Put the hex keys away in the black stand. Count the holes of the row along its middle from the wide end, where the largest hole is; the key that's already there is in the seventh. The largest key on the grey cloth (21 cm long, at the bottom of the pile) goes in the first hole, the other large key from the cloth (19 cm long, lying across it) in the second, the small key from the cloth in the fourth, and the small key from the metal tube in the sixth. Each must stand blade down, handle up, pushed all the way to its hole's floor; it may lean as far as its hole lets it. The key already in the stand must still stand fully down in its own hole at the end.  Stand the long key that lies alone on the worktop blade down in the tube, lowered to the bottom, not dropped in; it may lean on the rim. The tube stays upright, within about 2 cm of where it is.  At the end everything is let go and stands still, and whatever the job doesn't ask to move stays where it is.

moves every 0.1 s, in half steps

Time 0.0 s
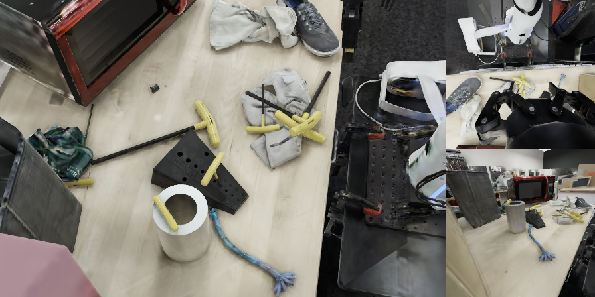C560 R561695418512595470478472406088e663616391

R462504466506510501487
R423510432513520504487
R389514400517530505477
R374518384521534504487
R370520383521536504477
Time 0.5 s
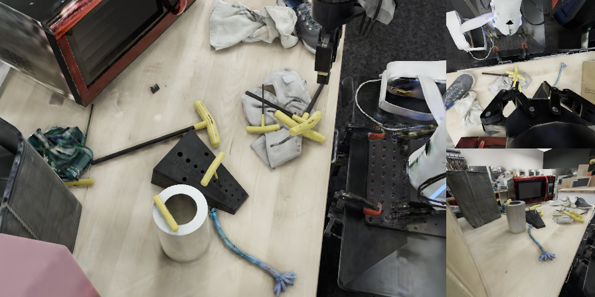C560 R547696404505597477467480408064e659614390

R368520387519536505485
R367518389519538505480
R363514392517538505486
R360510389517538505488
R358510387517538505494
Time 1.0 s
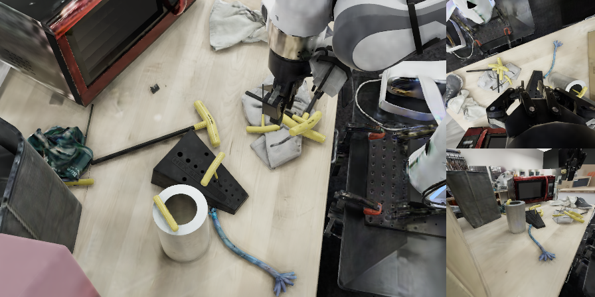C560 R524700383497600491448490415038e645610388

R356512385517538505492
R353512390519538505500
R351514392519538505495
R349514393519538505500
R345514391519538505500
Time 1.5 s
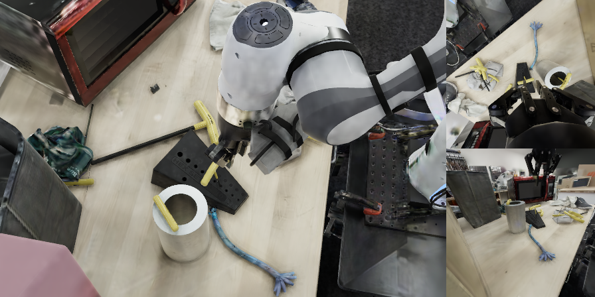C560 R502702362492600505430498428030e621608386

R342514390519538505500
R354514396515534503500
R369514403514532502500
R396510427510526500500
R417504446508522499500
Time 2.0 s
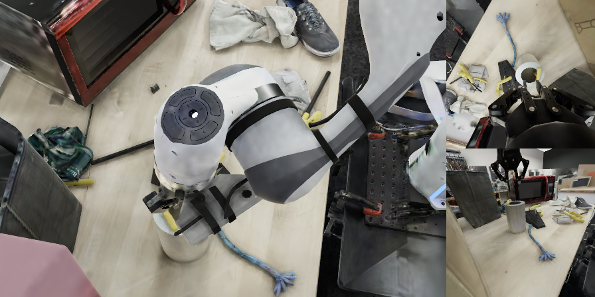C560 R481706345490598517419502441030e594614386

R446498469506516499500
R467492486504510499500
R481490495504506499500
R490488502
R494488501
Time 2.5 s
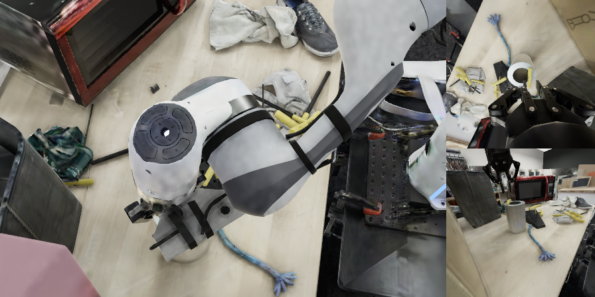C560 R476706342492598518417503445030e586618385

R494490501
R496494499
R496498499
hold
hold
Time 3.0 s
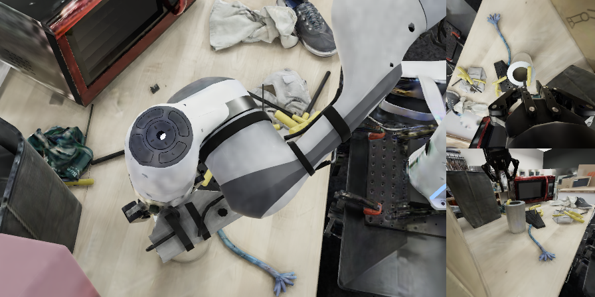C560 R475705342492598519416504446030e586619385

hold
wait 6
R501518504498500502500
R499538508497500505500
R499552508497500505500
R497562509495498507500
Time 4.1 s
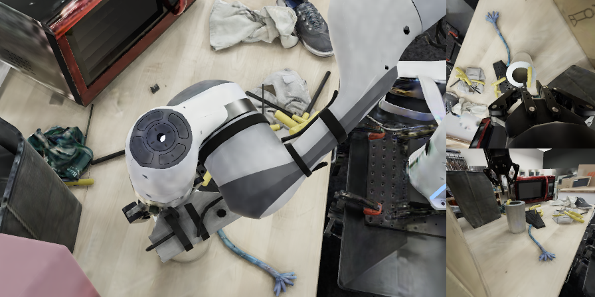C560 R475709343492598519416503446030e585619385

R497558507497498505500
R497550507
R497540505
R496532503
R498522502
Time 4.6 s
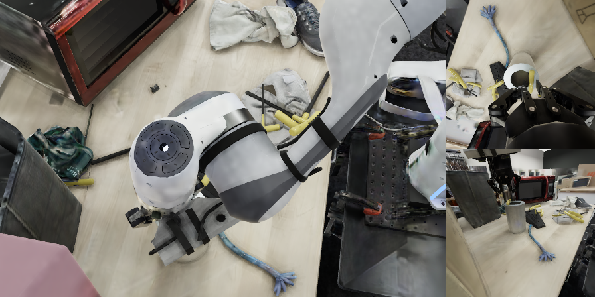C560 R474716344491598519416503446030e584620385

R498514500
R498508500
R498506498
R498506498
R498506500
R500506502497500505470
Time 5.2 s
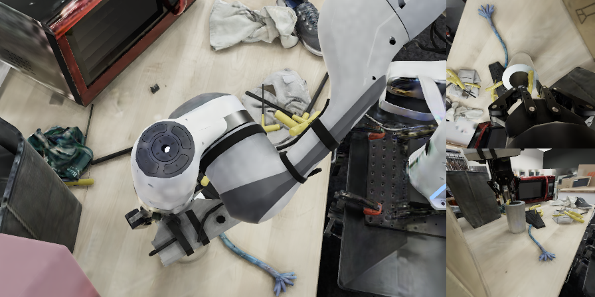C560 R474717344490598518416502446028e583620385

R503504504498500502470
R505500503500500502474
R507498505500500500483
R502498502500500500487
R502498502500500500488
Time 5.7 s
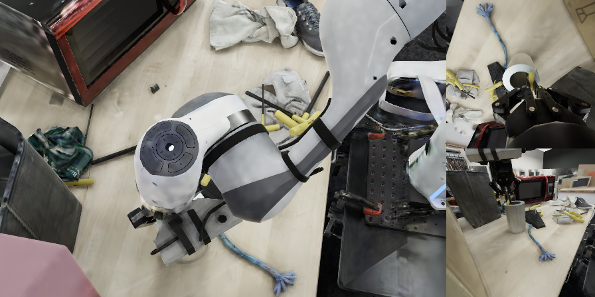C560 R474718344489598517416501446013e584619385

R502498500500500500488
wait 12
R504486501
R509470505
R520444511
R533422514
R539394515
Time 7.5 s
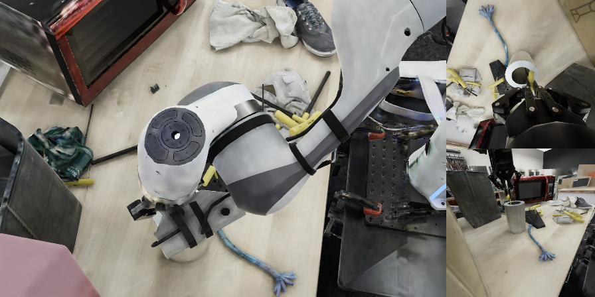C560 R475710345487598518415499447013e588617386

R539374513
R533362516499500494490
R524358518499502492490
R521372541496514489490
R519390562496524487490
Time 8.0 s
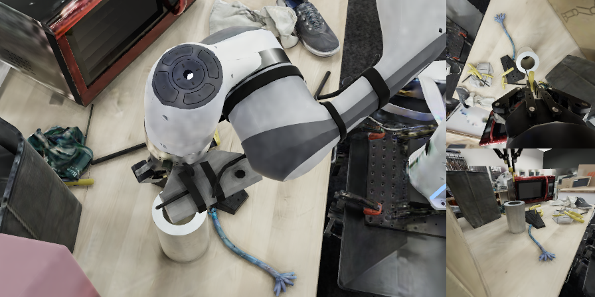C560 R480685350489597520412500452013e598613386

R522416592495538485490
R525436609493550483490
R527468609493556483490
R527492605493560483490
R526532591493560483490
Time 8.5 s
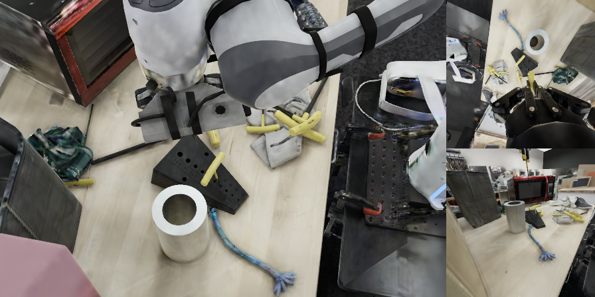C560 R484676372502598520402506483013e599612389

R526562581493562483490
R525596571493562483490
R524620567493562483490
R522632565493562483490
R517636562494562487490
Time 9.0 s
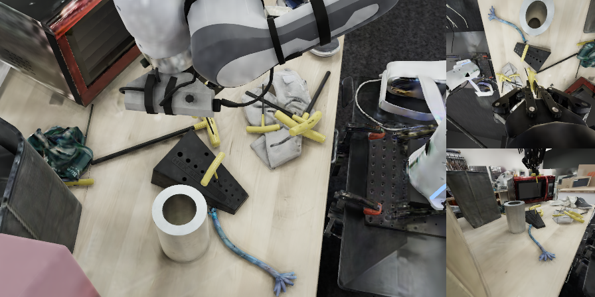C560 R489693389518597515404515522013e595613393

R514624556494558489490
R511612549494552491490
R508584533495540493490
R503562520495530495490
R498536502493518497490
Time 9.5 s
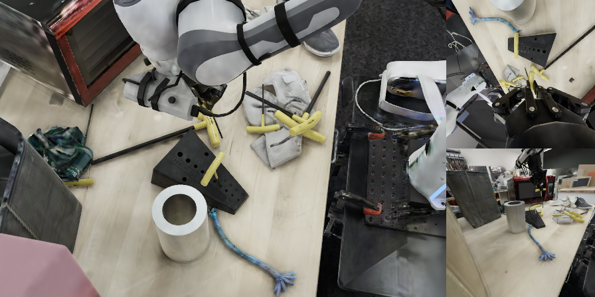C560 R492711399527596509414520548013e590616396

R495518493494510499490
R494508489494506501490
R494504489494504501490
R494504489
R494504489
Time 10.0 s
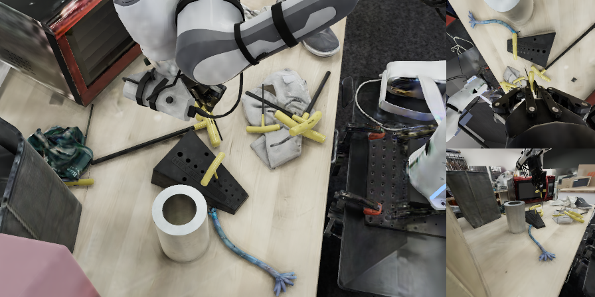C560 R492712399527596506416520550013e590616397

R495504493
R495504495
R495504497
R495504497
R497502496
